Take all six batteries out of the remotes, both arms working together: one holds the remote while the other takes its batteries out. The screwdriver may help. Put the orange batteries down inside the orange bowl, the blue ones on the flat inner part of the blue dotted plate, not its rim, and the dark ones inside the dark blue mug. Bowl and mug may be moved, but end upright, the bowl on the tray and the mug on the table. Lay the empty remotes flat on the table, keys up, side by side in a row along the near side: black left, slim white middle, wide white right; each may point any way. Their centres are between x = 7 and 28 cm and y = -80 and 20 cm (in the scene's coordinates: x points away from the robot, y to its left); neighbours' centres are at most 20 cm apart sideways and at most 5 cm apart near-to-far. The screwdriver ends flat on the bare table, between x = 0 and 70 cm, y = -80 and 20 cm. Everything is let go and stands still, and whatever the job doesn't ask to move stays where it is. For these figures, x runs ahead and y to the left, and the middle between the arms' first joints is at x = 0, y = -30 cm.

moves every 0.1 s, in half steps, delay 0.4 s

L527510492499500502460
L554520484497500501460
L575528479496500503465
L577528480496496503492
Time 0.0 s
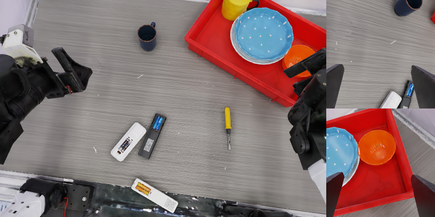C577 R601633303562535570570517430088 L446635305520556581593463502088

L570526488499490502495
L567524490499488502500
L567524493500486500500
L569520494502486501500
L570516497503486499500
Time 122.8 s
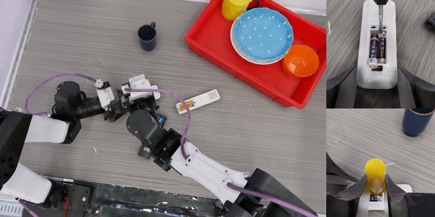C577 R483659304466527590593499536015 L475687299588531536538501407048

R501522498
R501522498
R501522498
R501520498
R501514498
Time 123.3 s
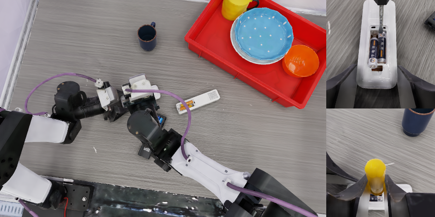C577 R483659304466527590593500536015 L475687299588532536538501407048

R501506498
R501506498
R501506498
R501506498
R501506498
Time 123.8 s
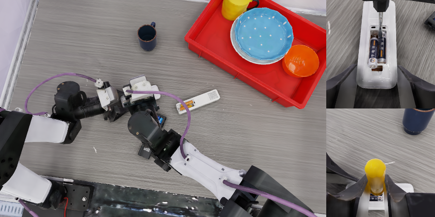C577 R483661304466526590594500535015 L475687299588532536538501407048

R501506498
R501506498
R501506498
R501506498
R501506498
R503504495
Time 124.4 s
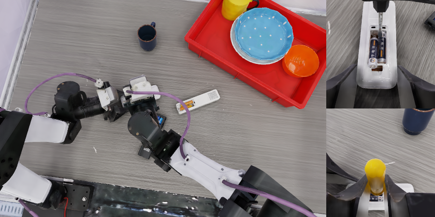C577 R483661304466526590594500535015 L475687299588532536538501407048

R504502493
R508502493
R512504495
R519506499
R524506502
R528506504
R532506504496498495490
R536506506497498494490
R535506507497498494490
R535508507495500493490
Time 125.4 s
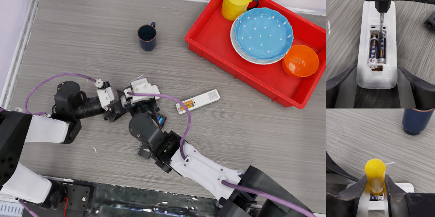C577 R483661304466524591594501535015 L475687299588532536538501407048

R536508508496500491490
R535508507496500491490
R533508506496500491490
R528508506496500491490
R527508505496500491490
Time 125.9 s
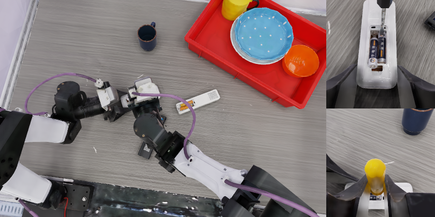C577 R485661304464524590593503536015 L475687299588532536538501407048

R527508505496502491490
R525506504496502491490
R523508503496502491490
R519504503499502490490
R519504503500504491490
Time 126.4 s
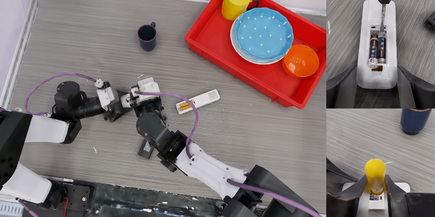C577 R486661304464524590593504537015 L475687299588532536538501407048

R518504505500504491490
R515504506501504494490
R515504506501506494490
R515502506501506494490
R514502508501506494490
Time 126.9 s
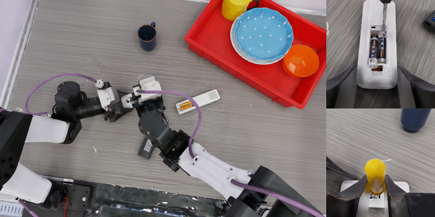C577 R487662304462526589592504538015 L475687299588531535537501407048

R514502508501506494490
R514502508503506495490
R512502507503506495490
R512502507503504495490
R512502507502504496490
R512502507502504496490
R512502507502506496490
R512502507502506496490
R512502507502506496490
R512502507502504496490
R512502507502504496490
R509510500502504496490
R506516497502504496490
R505518496502506496490
R503524495500506496490
R499528493500506496490
R499532490500506496490
R498538487500506496490
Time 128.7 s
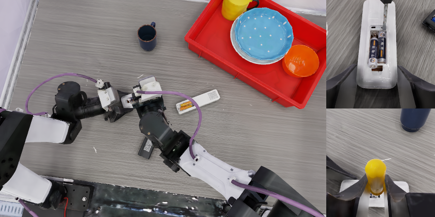C577 R487662304462526589592503539015 L475687298588531535537501407048

R497536489500504496490
R496536491497504496490
R492536489496504495490
R494536490496504495490
R494536490496504495490
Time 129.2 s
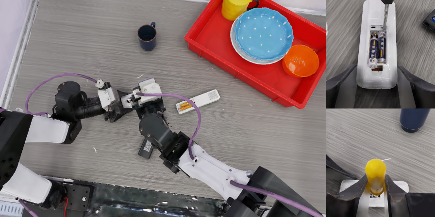C577 R487662303463525589593502538015 L475687298588531535537501407048

R493536492495502497490
R494536490495502497490
R493536492495502497490
R493536492495502497490
R492532493495500497490
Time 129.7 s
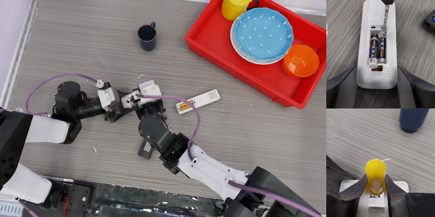C577 R487662303463524590593501537015 L475687298588531535537501407048

R492532493492498498490
R492530493492496498490
R492530493492496498490
R492530493492496498490
R492530493492496498490
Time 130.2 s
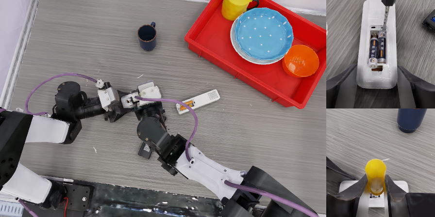C577 R487662303466523591594501535015 L475687298588531535537501407048

R492530493492496498490
R492528493492496498490
R494528494492496498490
R492528493492496498490
R492528493492496498490
R492528493492496498490
R492526493492496498490
R492526493492496498490
R493526492492496498490
R492526493492496498490
R495526493492496498490
R492526493492496498490
R500524500488496514490
R505520507482496529490
R515522510477494542490
R520524509474492552490
R516524504476492544490 L504500497
R514524503477492542490 L504500497
R512524502476494540490 L504500497
R513526500476494540490 L504502497
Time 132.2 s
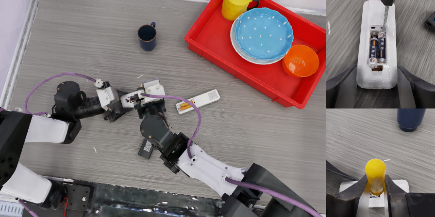C577 R488663304464522591593510534015 L475687299588531536538501407048

R513526500476494540490 L505500496
R512526499476492540490 L504500497
R512526499476492540490 L504502497
R508524498479494534490 L504500497
R503522495483494527490 L504502497
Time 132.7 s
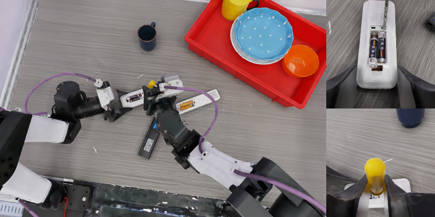C577 R492664306459521589589531534015 L475687299588531536538501407048

R497522494486494517490 L504502497
R495520493488494514490 L504500497
R493520492490492510490 L504500497
R491520491490492510490 L504500497
R491520491489492508490 L504500497
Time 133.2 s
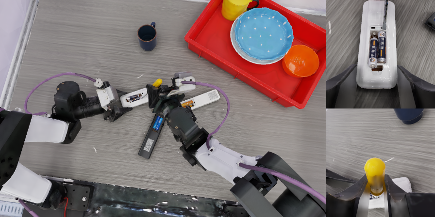C577 R495665307456520588583546531015 L475687299588531536538501407048

R491522491490492506490 L504500497
R491522491490492506490
R490520490490492506490
R490520490490492506490
R490520490490492506490
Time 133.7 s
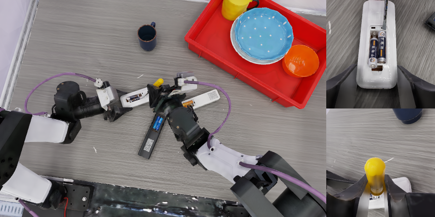C577 R496666308456519588582548530015 L475687299588531536538501407048

R490520490490492506490
R490520490490492506490
R495522493488492514490
R498524495486492522490
R497524494486490522490
R493522492487490516490
R487522491488490509490
R486522488490490506490
R486520488492488502490
R486518488493488501490
R488516489493488501490
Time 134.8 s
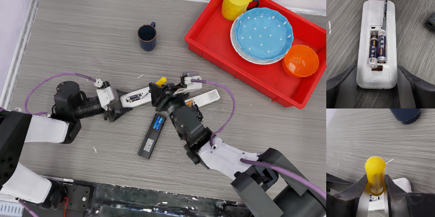C577 R497666308455518588578555528015 L475687299588531536538501407048

R488514489494490499490
R488512489496492500490
R490510490496494498490
R491508491
R493504492
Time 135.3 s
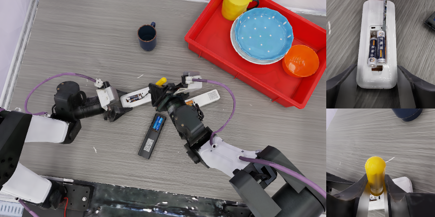C577 R497667308454519587576558528015 L475687299588531536537501407048

R494502494
R494502494
R496500495
R496500495
R496500495
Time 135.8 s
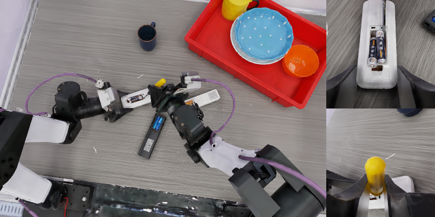C577 R496669308452520585576558529015 L475687298588531535536501407048

R496500495
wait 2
R501488503
R503478504502500496490
R505468507502500492490
R505458507506500489490
R502442505511500479490 L496500503
R495428504519500469490 L494500506
R488414505524502460490 L493500508
R485402508530504457490 L492500511501494503490
R477400508533506456490 L490500515501492503490
R472400505536506458490 L490500515503492504490
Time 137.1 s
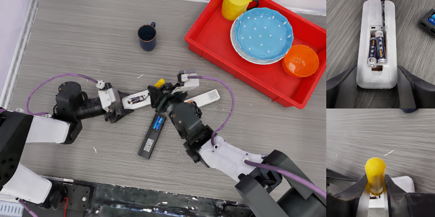C577 R496668307452526584580552529015 L476687297589531533535500406048

R481406510532508474490 L489500517503492504490
R491410516528508490490 L489500517504492502490
R498414520522510505490 L488500518504490502490
R501414523520510513490 L488500518504490502490
R501414523521512516490 L488500518504490502490
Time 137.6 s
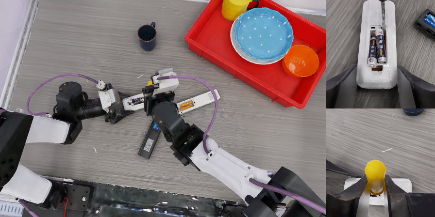C577 R491664304458536584591521536015 L477687296590531531533499406048

R503414524521512516490 L489502517503490504490
R501416523521510516490 L489502517503490504490
R499422522518510517490 L488502518503490504490
R498434524516508517490 L488500518504490502490
R485448519512502520490 L490500515504492502490
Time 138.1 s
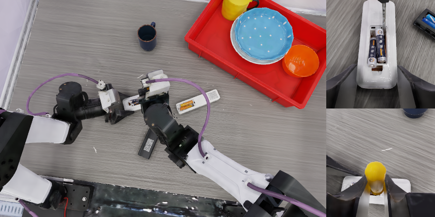C577 R490663303460537584592513538015 L477687296590531531533498406048

R473458513510496524490 L492500511504494502490
R469462506508494523490 L496500507
R470468504507492520490 L497500505
R474474502505492516490 L497500505
R479482500504494514490 L495502504
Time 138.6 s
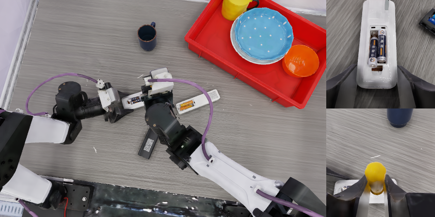C577 R494657305467533588594508532015 L476687298589532534536500407048

R485492499502496508490 L496502503
R492500498
R497506496
R501510498
R502512496
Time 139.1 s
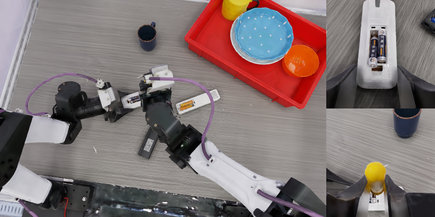C577 R491653306463527589593515534015 L475687298588532535537500407048

R504512497
R504512497
R504512500
R503512499
R503512499
R503510499
R499510481494498485508
R493512462489498474500
R496514448493498467500
R497504439500500466500
R506504455506502476500
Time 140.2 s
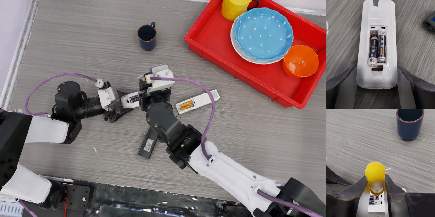C577 R490652306462525589592516535015 L475687298588532536537501407048

R519510474506506485500
R525526491506506489500
R524536497504506493500
R515524501505504496500
R509528505504504497500
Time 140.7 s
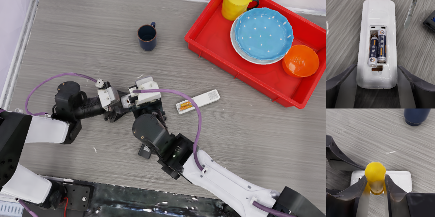C577 R487656298463534587592504538015 L475687298588532536538501407048

R511532506502504496500
R512534504502504496500
R511532506501504494500
R510528507501504494500
R510522507503504495500
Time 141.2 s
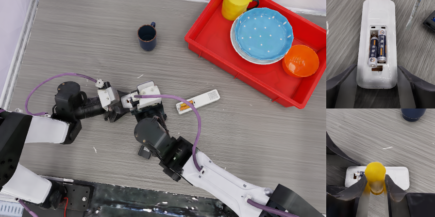C577 R488660298464533587593502537015 L475687298588532536537501407048

R507516508
R508508511
R507504513509504500500
R508502515517504502500
R508500515524504506500
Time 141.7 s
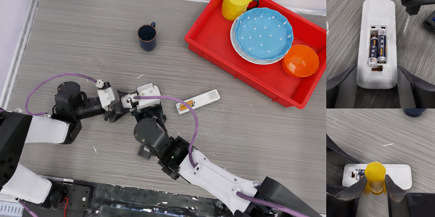C577 R487664298464534587593502537015 L475687298588532536537501407048

R513502509527504505500
R514498508524506506500
R512488507524506506500
R510484507518506505500
R512484507514506503500
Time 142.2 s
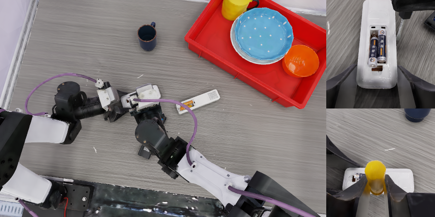C577 R486665299463528589592501538015 L475687299588532536538501407048

R512486507510506503500
R513490505508506502500
R512494502506506501500
R511498501503504499500
R506502501
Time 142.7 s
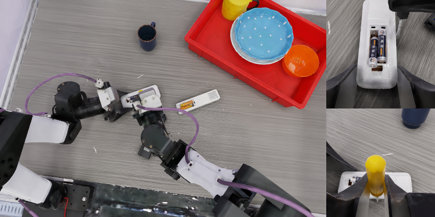C577 R487665300463520591592500538015 L475687299588532536538502407048

R504504500
R501506498
R501506498
R501506498
R501506498
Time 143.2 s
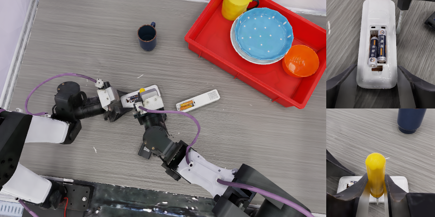C577 R488664300464516592593501536015 L475687299588532536538502407048

R499508497
R499506497
R499506497
R501506498
R499506497498500499490
R499504497
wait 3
R503488495
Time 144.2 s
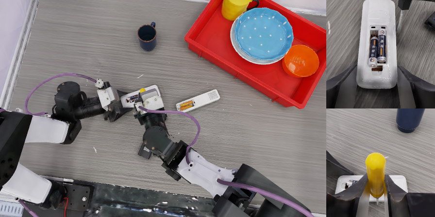C577 R488664300465517592593500536015 L475687299588532536538502407048

R503476490
R504454488
R502426488
R501402485505498507490 L500500500498500499524
R503398481505496507490 L500500500498500499524
R506424472504480505490 L498476499500500500521
R511452463504466502490 L496454495
R514476453502452501490 L492432493
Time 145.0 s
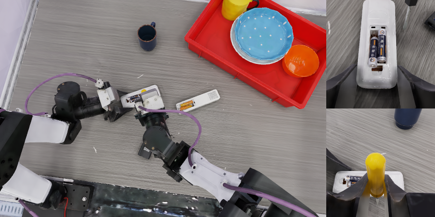C577 R490662299465519592593498536015 L475687299588532536538502407049

R514482453503446499490 L492412498
R509472455507442504490 L503398504511500497500
R502462451510438507490 L512392507514496499500
R498458444511436508490 L535402503508488507500
R498456444513434509490 L554410497502478513500
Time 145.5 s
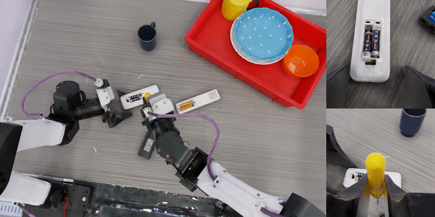C577 R493654293454519587588500547015 L474686296586537534539495408071

R497452442512434511490 L567424489497472519500
R498452440512432511490 L566436488494462519500
R500456436513432509490 L556452485499450518500
R502462433513432509490 L553458481509442514500
R496470444512446507490 L546458477519436508500
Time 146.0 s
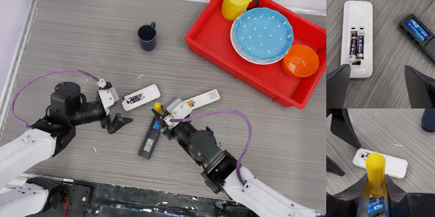C577 R499654287430521568570502571015 L477677288581548534543492410071

R492476457509462505490 L541454479525432500500
R487476470509476505490 L531450480534430487500
R492478482510484503490 L523448478542430477500
R495478488510490503490 L515446476546434466500
R496480491510492503490 L519438481550438454500
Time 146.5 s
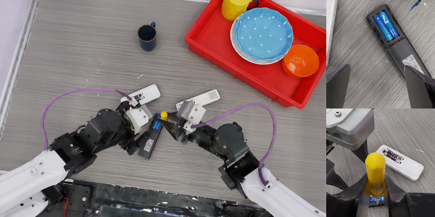C577 R501651280412517544545504589015 L486679274560568543560498420071

R497480496507496504490 L524432502541450449500
R498488499 L528434506539456441500
R499492502 L530442503536462438500
R499494502 L532452492535468439500
R501496503 L538450493526476444500
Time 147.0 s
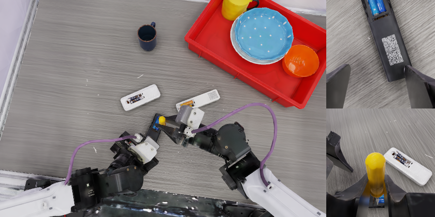C577 R500649277408515537538502593015 L485682261541561568576518438071

R501496503 L538444500520478442500
R501496503 L535446498516480445500
L533452493517484448500
L533458489515486451500
L533458490513486450500
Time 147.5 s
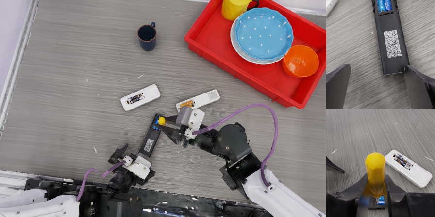C577 R500648277408514536537501593015 L484682258537543582585521451071

L533458490511484449500
L531458489510486451500
L531460494507488454500
L530458498503490456500
L530460500500492459500
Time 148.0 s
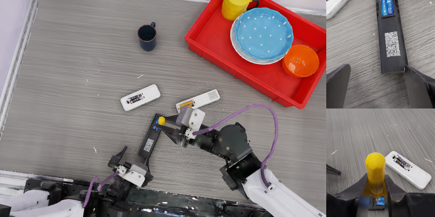C577 R500648277408513536537501593015 L484682256536532588588518457071

L530462500499494463500
L530464498498494465500
L530464498498494465500
L529466497497496467500
L529470497497498471500
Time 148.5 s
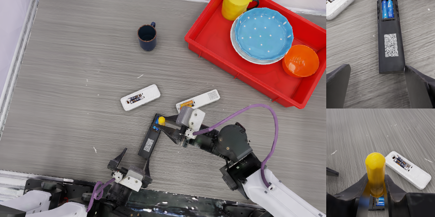C577 R500648277408513536537501593015 L484681255535526590591515460071

L525474495497498476500
L520480497498500483500
L515486497497500489500
L513492498498500495500
L507496499
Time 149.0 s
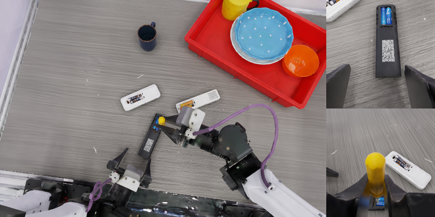C577 R500648277408513536537501593015 L485679255535522591592507463071

L505500498
hold
hold
L498504499
L496506500
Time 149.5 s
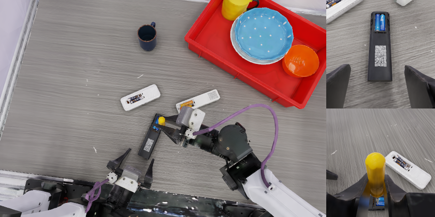C577 R500648277408513536537501593015 L488676255536520591593500463071

L496506500
L497504501
hold
hold
hold
